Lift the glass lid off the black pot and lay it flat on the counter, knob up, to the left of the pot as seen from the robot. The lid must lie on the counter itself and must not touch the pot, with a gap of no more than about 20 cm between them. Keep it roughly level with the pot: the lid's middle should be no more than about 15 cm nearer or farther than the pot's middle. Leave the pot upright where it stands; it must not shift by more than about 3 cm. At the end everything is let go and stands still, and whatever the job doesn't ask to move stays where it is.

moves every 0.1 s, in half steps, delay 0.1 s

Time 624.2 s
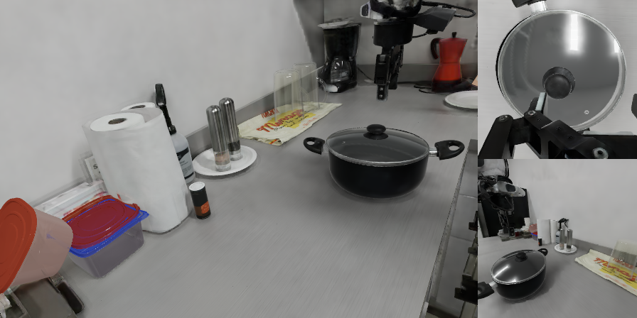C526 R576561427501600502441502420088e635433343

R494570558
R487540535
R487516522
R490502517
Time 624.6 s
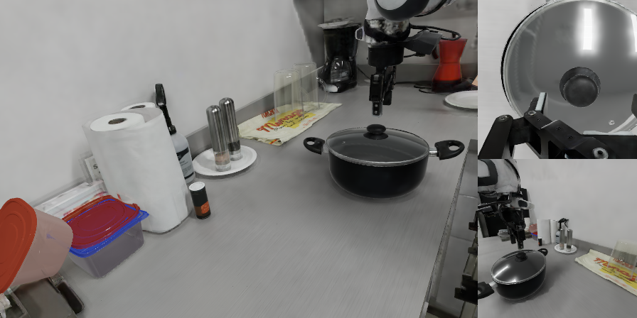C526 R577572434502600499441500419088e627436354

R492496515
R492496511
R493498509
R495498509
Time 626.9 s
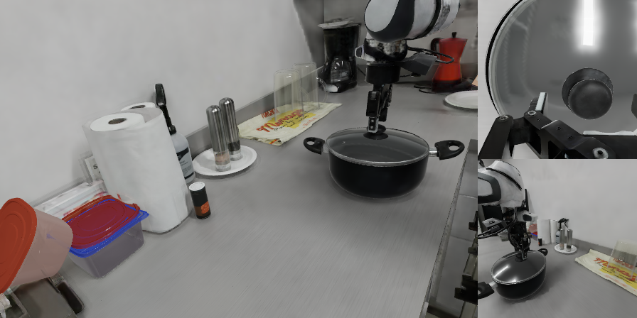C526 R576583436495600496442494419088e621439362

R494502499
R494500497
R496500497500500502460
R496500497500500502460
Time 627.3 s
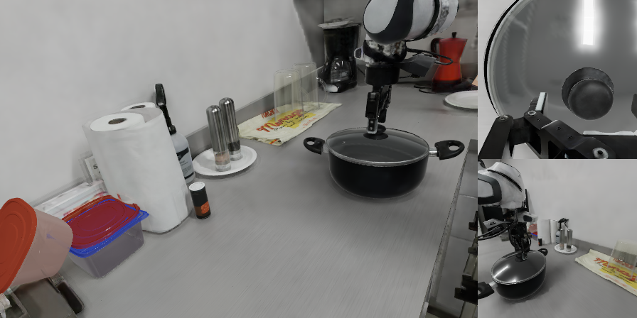C526 R575583436495600496442494419087e620440363

R496500497500500502460
R498500498500500500460
R500500498500500500460
R500500498500500500460
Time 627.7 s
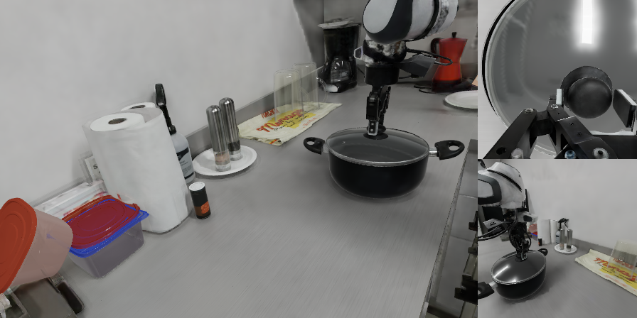C526 R575583436494600496442493419052e621440363

R500500498500500500460
R500500498500500500460
R500490500500500500460
R500480500
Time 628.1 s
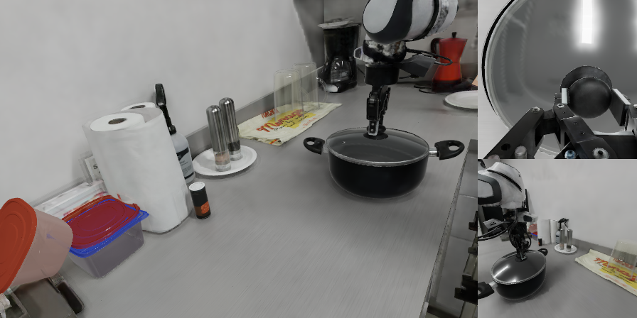C526 R575583436494600496442493419047e621439362

R498452500
R498426502
R498414502
R498408502
R502424498
R508444497
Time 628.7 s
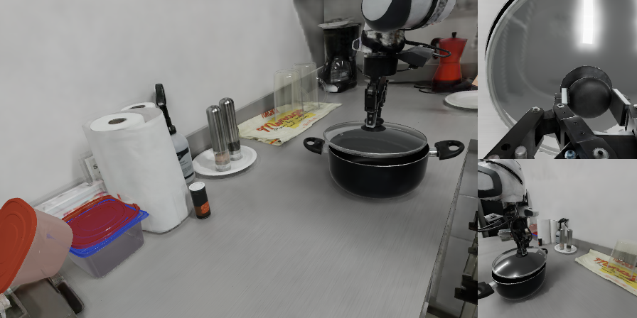C526 R573577437493600496442492419047e623438360

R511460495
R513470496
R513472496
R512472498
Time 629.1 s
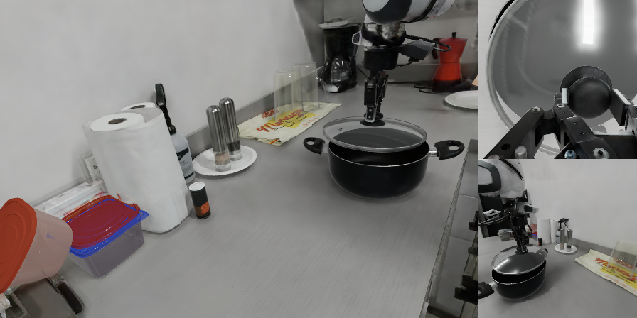C526 R573574437493600495443492419047e624437358

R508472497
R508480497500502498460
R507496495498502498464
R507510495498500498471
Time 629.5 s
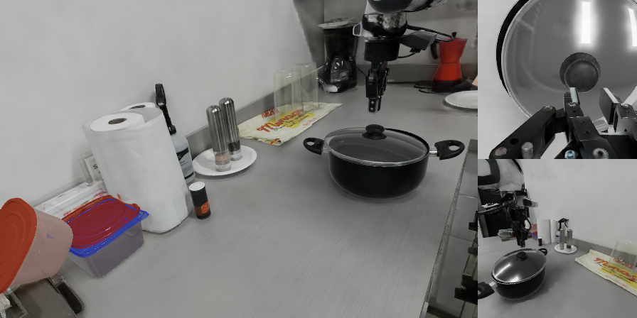C526 R574569437494600496442493419029e626436356

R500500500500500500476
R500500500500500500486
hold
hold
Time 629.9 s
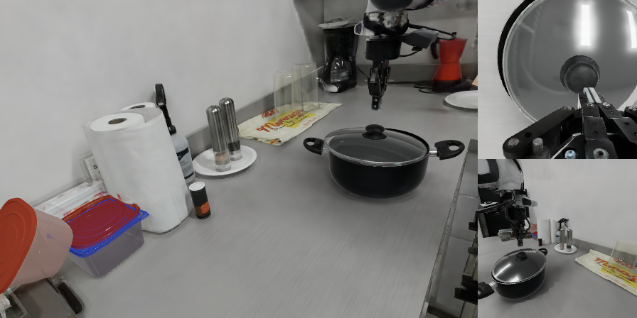C526 R575569437494600496441493419000e627436355

hold
R498500502500500500540
R498502502500500502540
R500506500500500502540
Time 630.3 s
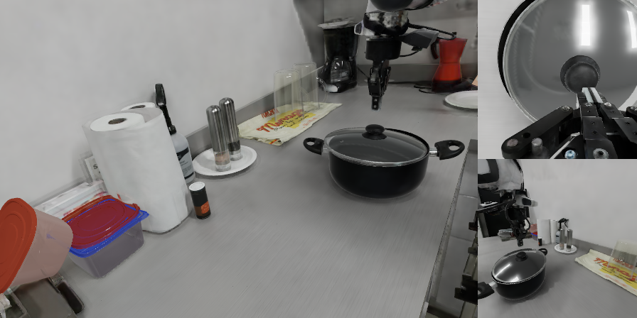C526 R575569437494600496441493419007e627436355

R500512498501500504540
R500514498501500504540
R498516498501498506540
R496524499501498508540
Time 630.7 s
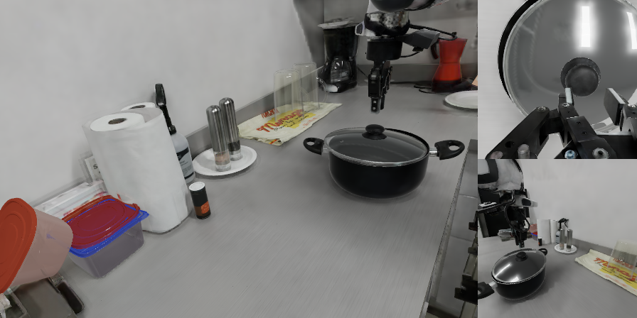C526 R575569436494600496441493419043e627436355

R492534501503498508540
R490550503503498508531
R487566504503498508522
R485570504501498508513
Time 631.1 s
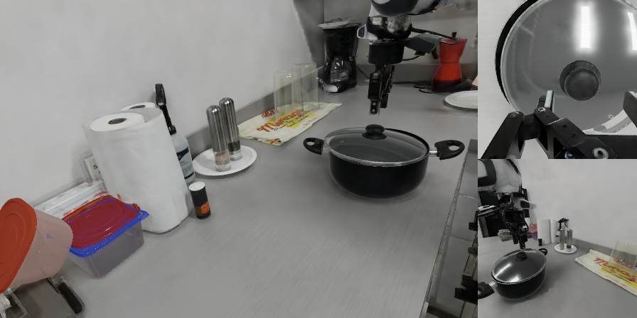C526 R576572435493600496441493419080e626436356

R483572504501498506500
R483558506501498506500
R485546506
R485532506501498506500
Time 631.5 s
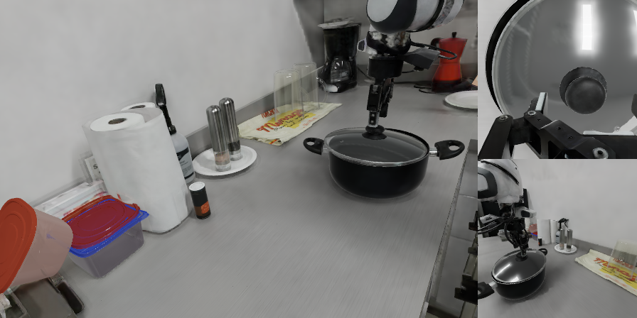C526 R575579435492600496441492419088e623438360

R487522508501498506500
R487518508503498506500
R486516510503500506500
R486516510503500505460
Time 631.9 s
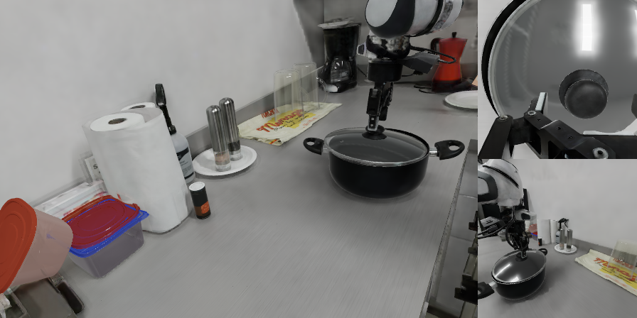C526 R575581435492600496441492419088e622439361

R489516509501498504460
R491514507501498504460
R493510505500500502460
R497504506500500502460
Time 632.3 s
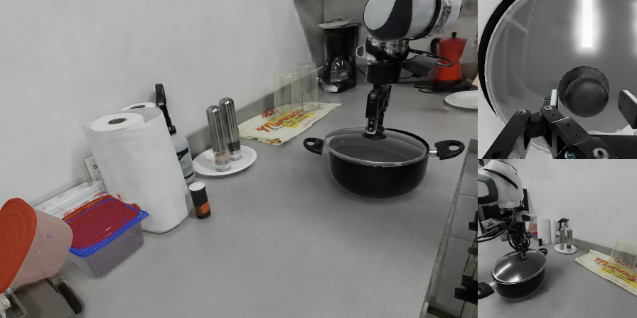C526 R574582435490599496442491419061e621439362

R499500506500500500460
R498498502500500500460
R498496502500500500460
R498486502500500500460
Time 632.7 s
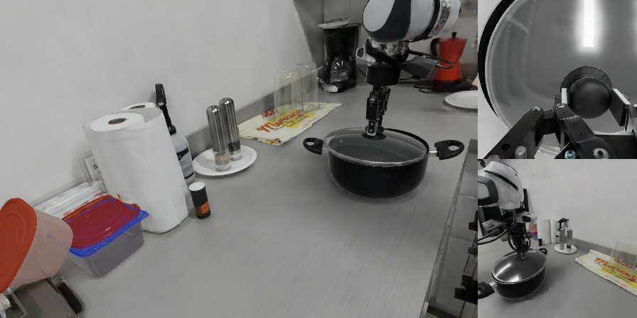C526 R574583436490599496442491419047e621439362

R498476502
R495450503
R495422505
R495412503
R500408500
R507424495
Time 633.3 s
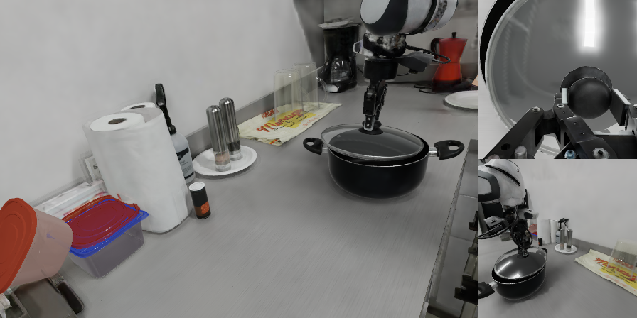C526 R572579437489599496443490419047e622439361

R511444493
R515460492
R515470492
R515472492
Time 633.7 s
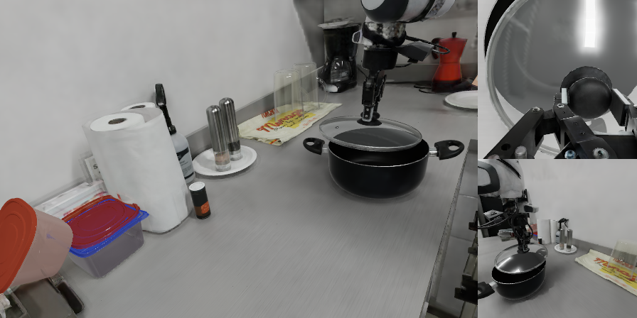C526 R571574437488599496443490418047e624437358

R515472492
R513472494
R509476495
R507486495
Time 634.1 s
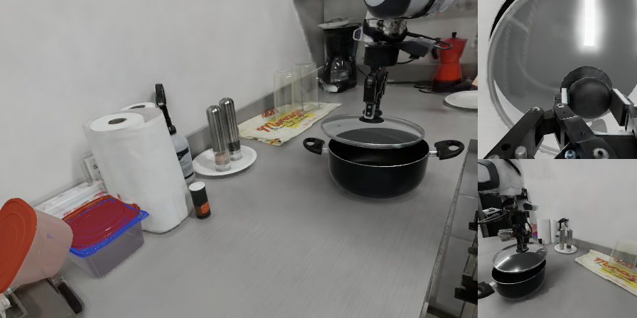C526 R572572437490599496442491419047e625437357

R503496494
R501504494
R499508496
R496506499
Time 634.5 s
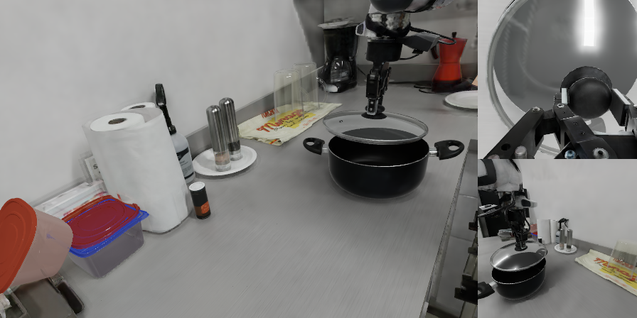C526 R574570436490599496442491419047e627436355

R495504503
R493502505
R493502505
R495502505
R495502505
R497502508
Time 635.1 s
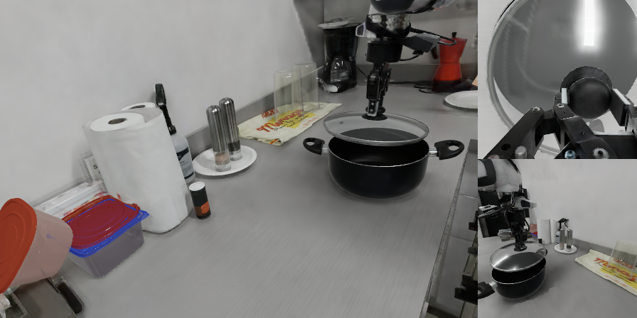C526 R573570436490599496442491419047e627436355

R497502508
R497502508
R497502506
R497504504
R497504504
R500504502
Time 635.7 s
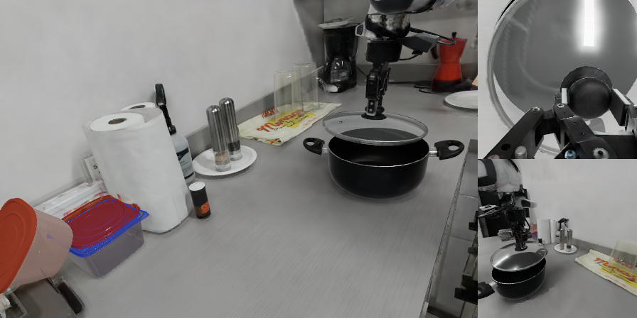C526 R573570436490599497442491419047e627436355

hold
hold
hold
hold
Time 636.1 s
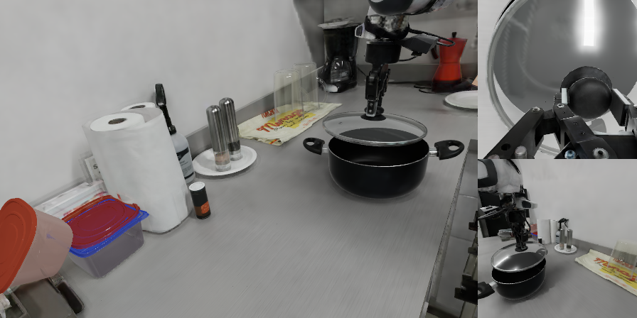C526 R573571436490599497442491419047e626436356

hold
R493498489
R485498480
R466498453501500496490
R449496428
R426496393503500492490
R410494364505500493490
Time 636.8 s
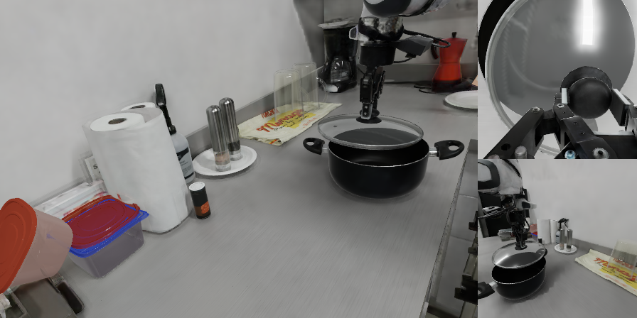C526 R567571432492600496442492419047e625436355

R401490341505500491490
R396486330505500491490
R398486329505500491490
R402490333505500491490
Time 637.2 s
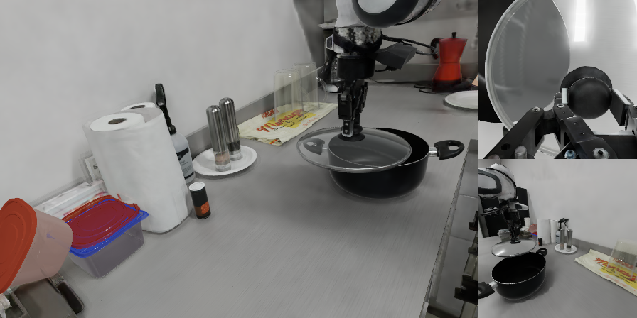C526 R552571413496600497442495419047e623435350

R409514342505500493490
R412538349503502492490
R424586375503502492490
R431630398
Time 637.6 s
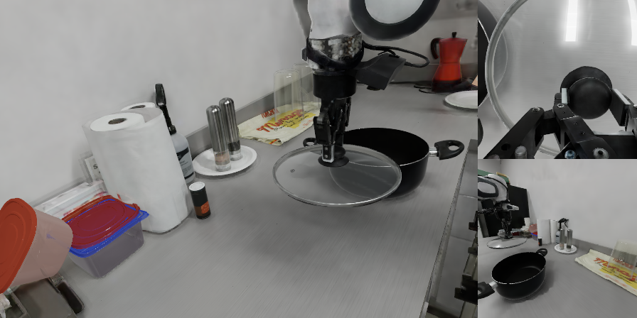C526 R533572385499600500442500419047e617436346

R450656437
R466666465
R481644489
R489616505
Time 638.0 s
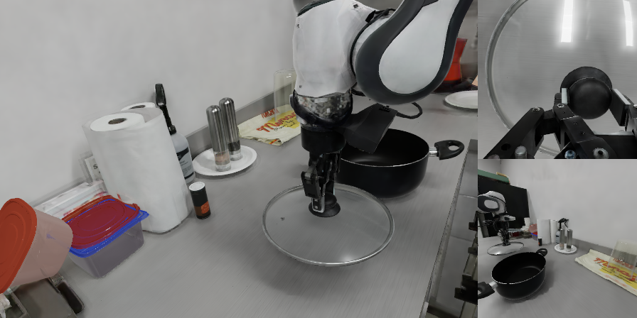C526 R526592373500600501442501419047e603443352

R493580509
R495554507
R496536501
R498530500
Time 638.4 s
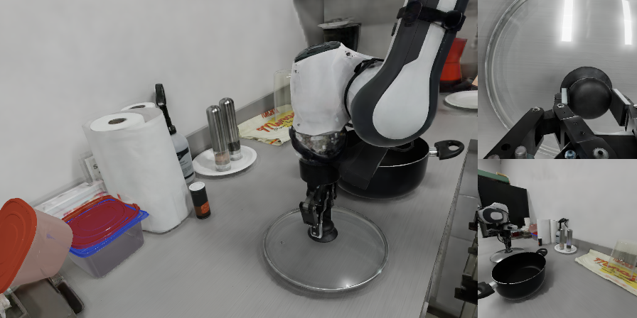C526 R525605374501600500441501419047e593450357

R500518498
R502512498
R504504499
R504502499
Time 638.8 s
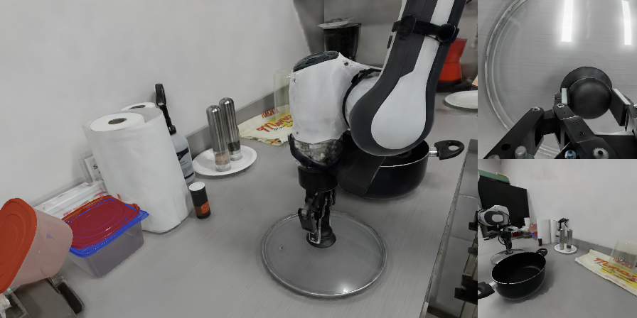C526 R524608374501600500441501419047e591453358

R506502497
R506502497
R506502497
R508502497
